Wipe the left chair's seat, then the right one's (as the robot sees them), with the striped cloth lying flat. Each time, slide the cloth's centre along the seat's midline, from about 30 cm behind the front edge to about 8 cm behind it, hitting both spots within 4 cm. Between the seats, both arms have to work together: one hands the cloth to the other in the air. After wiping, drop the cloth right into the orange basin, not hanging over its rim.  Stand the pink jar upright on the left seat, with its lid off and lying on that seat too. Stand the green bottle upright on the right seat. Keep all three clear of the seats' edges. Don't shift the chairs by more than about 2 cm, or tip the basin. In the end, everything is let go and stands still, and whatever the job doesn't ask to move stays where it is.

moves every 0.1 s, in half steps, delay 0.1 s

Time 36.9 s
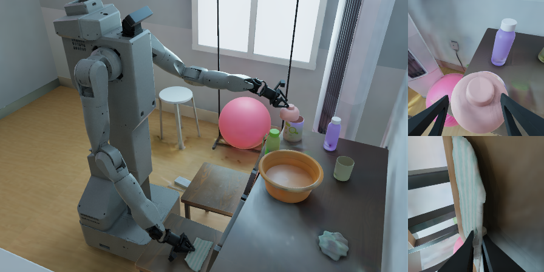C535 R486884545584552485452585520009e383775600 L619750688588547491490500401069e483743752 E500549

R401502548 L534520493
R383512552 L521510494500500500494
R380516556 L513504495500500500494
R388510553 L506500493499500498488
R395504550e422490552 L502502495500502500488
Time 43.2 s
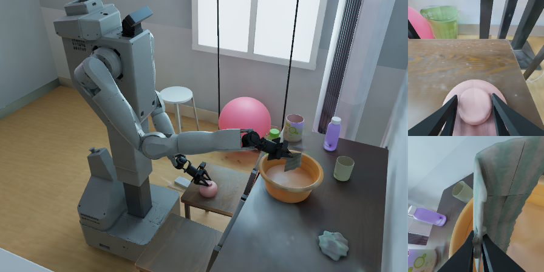C535 R602753573590543503473561425009e446745584 L510868654582547468463500407045e414773739 E500549

hold
hold
hold
hold
hold
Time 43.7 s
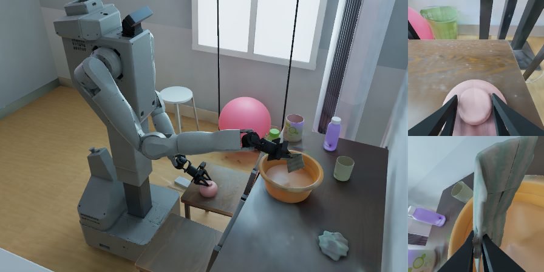C535 R602753572590544503473561425009e446745584 L510868654582547467463500407045e414773739 E500549

hold
hold
hold
hold
hold
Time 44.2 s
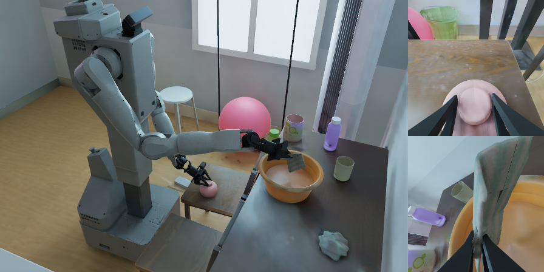C535 R602753572590544503473561425009e446745584 L510868654582547467463500407045e414773739 E500549

hold
hold
hold
R500502500500500500540 L500502500500500500525
R500504500500500500540 L500502500500500500525
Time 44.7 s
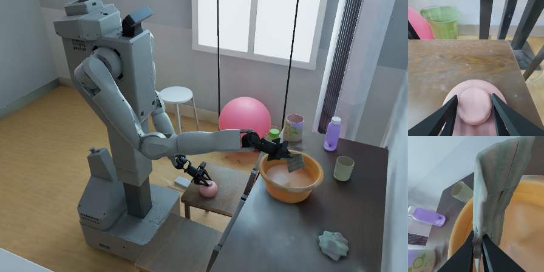C535 R602753572590544503473561425020e446745584 L510867654582547467463500407053e414773739 E500549

R500502500500500500540 L500502500500500500517
R500502500500500500520
R500502500500500500507
hold
hold
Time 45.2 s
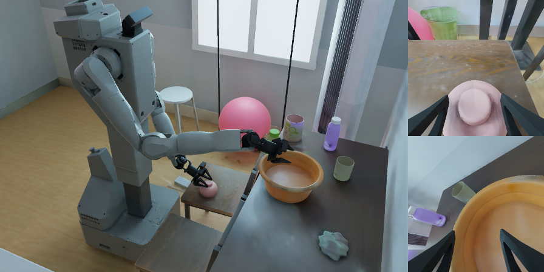C535 R602753572590543503473561425059e446745584 L510867654582547467463500407069e414773739 E500549

hold
L491480504
L481458507
R491498504493494498500 L477420518
R482490509485488495500 L475400536
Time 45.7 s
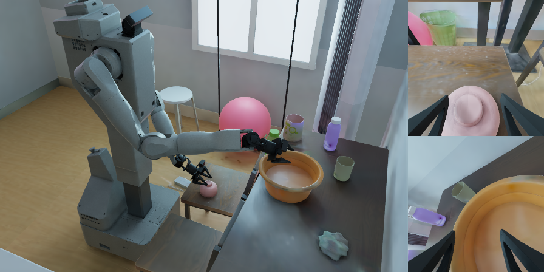C535 R601753573590542504476559423059e443746580 L507855653582546466462499407069e412770746 E500549

R463484510474478493500 L509392546503496507500
R451478511467470492500 L543396550505492513500
R443476509461466489500 L571396545503492512500
R443474503459468488500 L582394539502492510500
R447476508457468489500 L578404540505492513496
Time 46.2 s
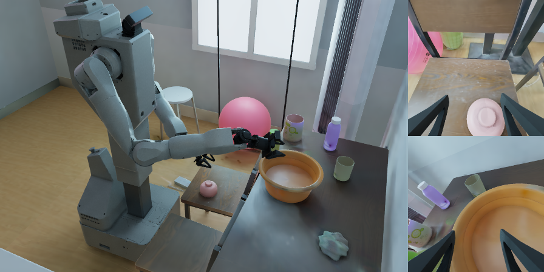C535 R591747579591537517502536407059e435746568 L518832664579555472468498405069e413766759 E500549

R453476516460466490500 L579402538503494512500
R459480522460466490500 L582398534502494510495
R468470521458466486500 L584398538504492511500
R472470548472478489507 L581400537504492511500
R471474574484490493507 L580398533502494510500
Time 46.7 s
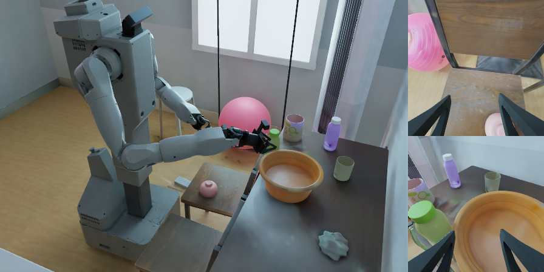C535 R580742588588537529531501405063e428743556 L540805675572566481476498403063e425764762 E500549

R483494610495494498511 L582400534502494510500
R493520634500494500507 L582400534503492512500
R501524611501498502507e519538565 L584398533503492512495
R502518581e515530554 L585396529502494510495
R502506538 L587402524502494510500e596488475
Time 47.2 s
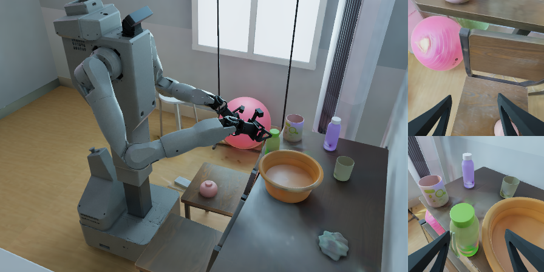C535 R578745614587538532535501406074e430746561 L560781685566574488482499402058e442762758 E500549

R503500507 L593408523502492510500e614470489
R503496492 L611416530503492512500
R503496492 L627416538506492510500e632422502
R502498495 L642424532505494507500e638404508
R500492496 L655428529503496503500e641394509
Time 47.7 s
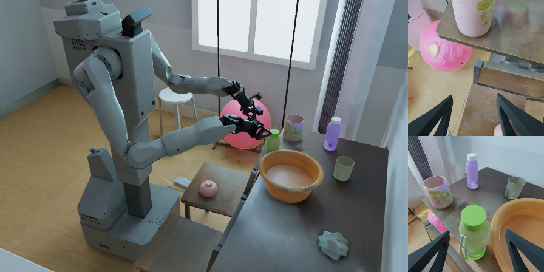C535 R579744614587537532534500406074e430747564 L579768689560579491486499401058e462755755 E500549

R500496500 L673436529e645394497
R500500500 L690444529e646390483
L703452525e649384469
L716456525e653376453
L703458525e643376453
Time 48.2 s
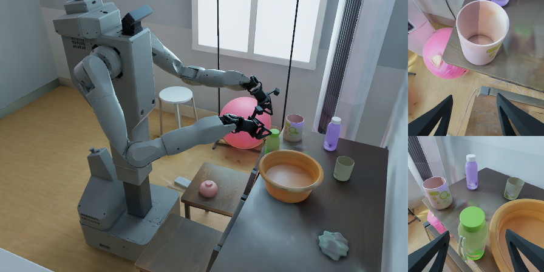C535 R579743613587537532534500406074e430746564 L604764689559580491486499401058e483740753 E500549

L691458528e632376452
L657458528e608396462
L624460531e581416472
L592462531e558436479
L560468526e534458489
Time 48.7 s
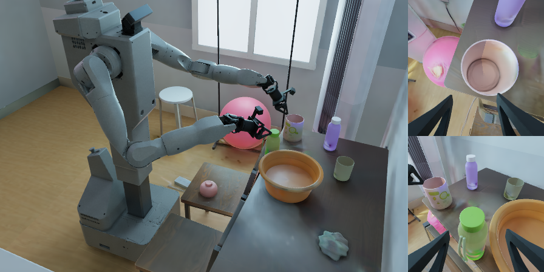C535 R579743613587537531534500406074e430746564 L624761692559580492487500401058e495730749 E500549

L526474518
L501494504
L496506500
L496506501
L496502501
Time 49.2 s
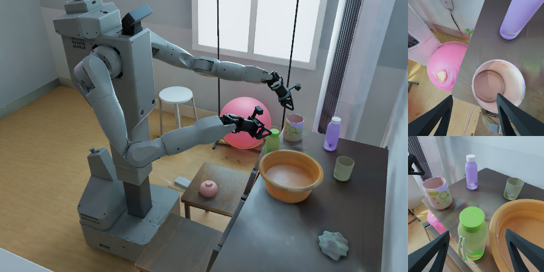C535 R579743613587537531534500406074e430746564 L626758693560580493488500401058e498726748 E500549

hold
hold
hold
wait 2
R512508508 L511518500502500510500
R523516515 L522540500503500518500
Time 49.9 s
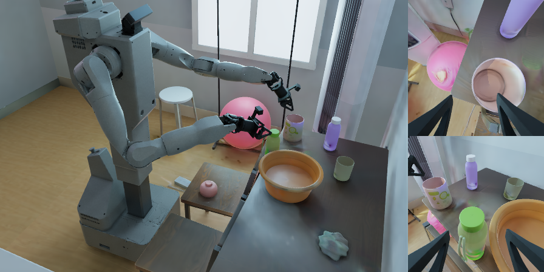C535 R580746612587538530533500406074e432745565 L627762695556582494488501401058e501724745 E500549

R535526523 L532548498502500523500
R542520537 L534544487502500521500e551440450
R539510534 L535528491498500512500
R534508525 L539516502e530460467
R526506516 L531516503e523470476
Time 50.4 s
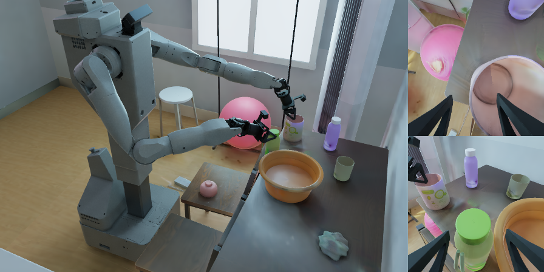C535 R588752618587538531534500406074e436745570 L633774693546589494487500401058e507719738 E500549

R521506511 L522514496
R514500509502498499492 L517506500499498498492
R511496506502498499492 L510500494501498497492
R505492507500500500485 L505496491500500500485
R503492507500500500485 L503494492500500500485e506486500
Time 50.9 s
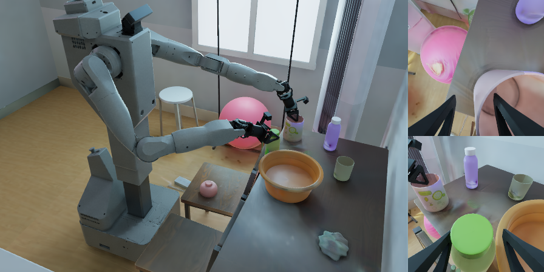C535 R591754619587538531533500406057e439744572 L635778693546589494488500401040e509716734 E500549

R500494506500500500485 L504492499500500500485e506486504
R501494504500500500485 L504488500499500498485
R501494504500500500485 L505490507501500497485
R501494504500500500485 L500500504500500500485
R501494504500500500485 L500500500500500500489
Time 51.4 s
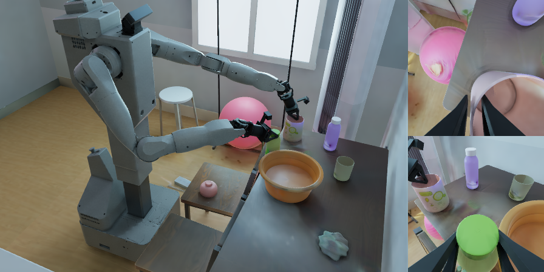C535 R591754619587538531533500406047e439744572 L635777692546588494487499401013e510715734 E500549

R501494502500500500492 L500498500500500500491
R501494502500500500492 L499498498500500500495
R500496500500500500492 L500498500500500500495
L500498500500500500495
R496472500 L496474501
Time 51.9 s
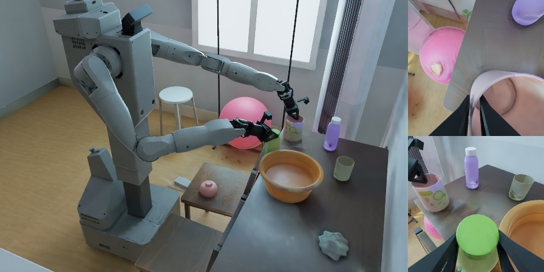C535 R591754619587538531533500406047e438744572 L635777692546588494487500401013e509715736 E500549

R490448502 L491452504
R451440496 L457442511
R417438481 L430436519
R384470462 L393462529e448490641
R364512459 L370492540e439478651
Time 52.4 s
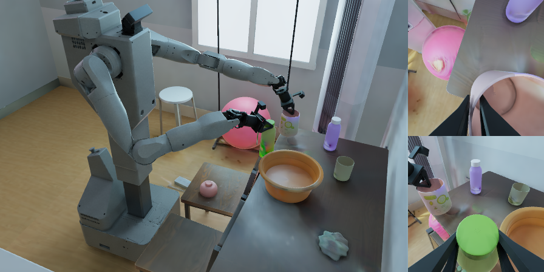C535 R574739617588536531533499406047e426747564 L621768694546589494487500401013e502715753 E500549

R354528463 L355496546e431468652
R354522467 L342488545e423460653
R362516460 L333486544e419450648
R366516454 L322494544e416442641
R371536445500502500490 L318518539e416446625
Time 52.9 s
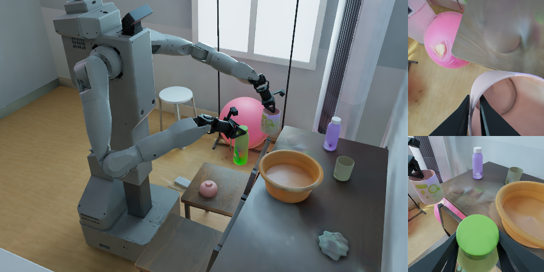C535 R543744609587538531534500406047e400752553 L596769700546588494487500401013e491711775 E500549

R375552439500506500490 L317540533e418452609
R391570442499512503490 L335570518501506502490e432470578
R423556457499512503490e402496491 L398554508501506502490e459482544
R433552460501512502490e410496501 L433558498502510499490
R450536472502510499490 L480518488498506494490
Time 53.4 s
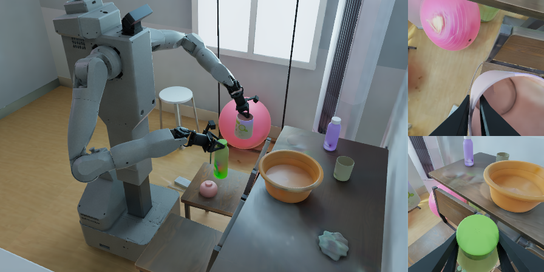C535 R522756597589538524526500403047e373750545 L565785705544590495484502401013e478706791 E500549

R447554458500514500490 L480542476496508495490
R465544465500510500490 L485536482497506499490
R456558453500512500490 L474568478500508500490
R468542467501508502490 L479548480498506501490
R457562450499514503490 L486566469497508499490
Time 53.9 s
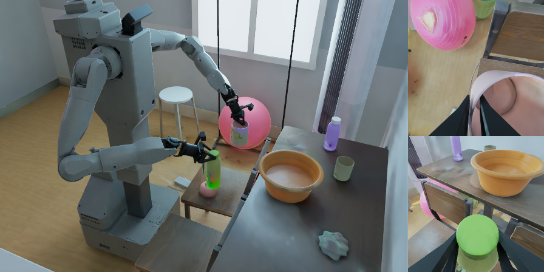C535 R512768587592537515516500401047e359748546 L559798702545589492478502402013e477711789 E500549

R445586436501518502490 L485590461497512499490
R434600420500522500490 L481614462499512498490
R424618422498522505490e427490522 L467624453498512501490
R428612427500522504490e436496527 L463624450498514501490
R433604427501522502490 L472618451497512499490
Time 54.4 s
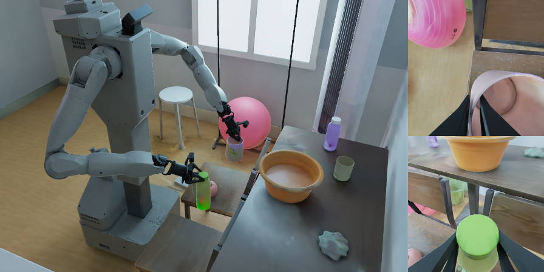C535 R498790569593538498498499400047e345746548 L552826695543589487468502405013e476723781 E500549

R434602431501520502490 L486600458497510499490
R434598425500522500490 L491590465497508499490
R438596423500522500490 L499578475
R439598432501520502490 L503572481
R457590457501514502490e489524543 L506554487e490536463
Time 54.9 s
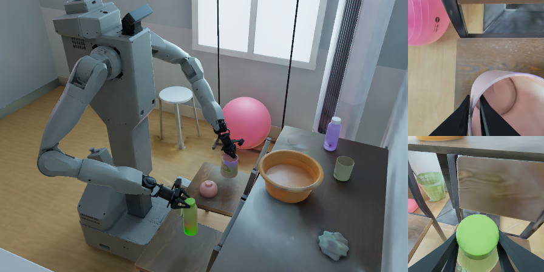C535 R483815551591538481480500402047e337747554 L548850690542589484463501407013e475735770 E500549

R475580475500508500490e502530544 L506540487e488530470
R491572499 L501530487
R500566504 L502524489
R507544502 L506512489
R509526496 L508506488
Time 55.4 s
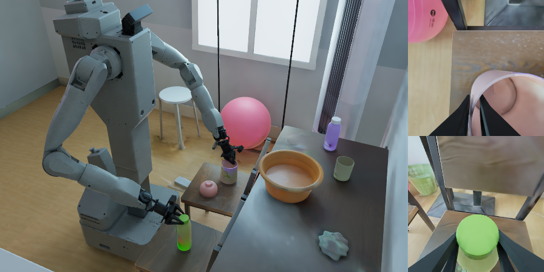C535 R479836548589539478476500403047e339753562 L548860690542589484463501407013e474741765 E500549

R508510499 L508498488
R505506496 L506494489
L507492491
R502496499 L507492491
R503494501 L507492491
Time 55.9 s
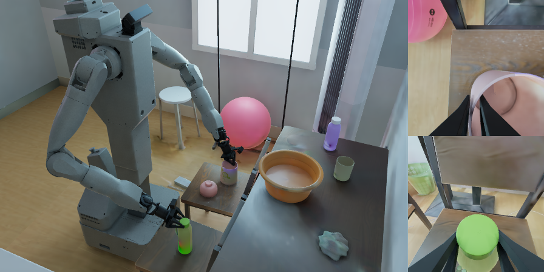C535 R479838547589539478476500403047e341755564 L548860690542589484463501407013e474742764 E500549

R503492503 L505492491
R503494501 L506492493
R503496501 L505494496
R501496502 L503494497
R501496502 L501496497
L502496499
L502496499
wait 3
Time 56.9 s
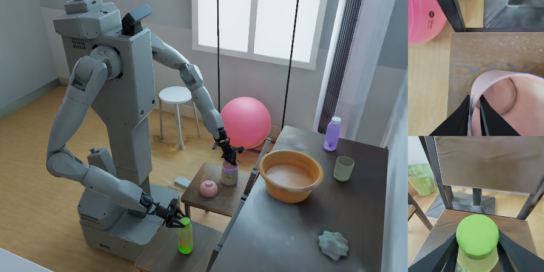C535 R480837548590538478476500403047e341755564 L549860689543589483463501407013e474742764 E500549

hold
R500498500500500500529 L500498500500500500540
R500498500500500500529 L500498500500500500540
R499498498500500500520 L499498503500500500534
R497500499 L493504505503500501514
L491504506
